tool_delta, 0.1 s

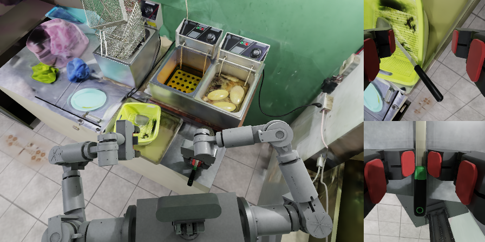R 68 1220 351, 0 100 0, 95 -1 -32, 11. L -273 1085 443, 0 94 34, -1 34 -94, 106. Camera 1239, -1 88 47, 100 2 0

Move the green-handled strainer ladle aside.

R486498499500501500499 L500500500
